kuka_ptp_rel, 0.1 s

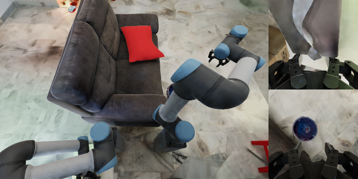R joints -225 -85 100 -112 -90 0, 479 -541 870, 9 -9 -99, -71 -71 0, 50. L joints -74 -22 147 -187 -74 -3, -238 339 361, -15 -50 -85, 95 18 -27, 50. Camera -155 47 1612, 48 0 -87, 0 -100 0

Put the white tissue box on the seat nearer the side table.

R: GRIP(50.5)
L: PTP_REL {A1 -0.14, A2 0.23, A3 -0.05, A4 -1.10, A5 0.76, A6 2.43}
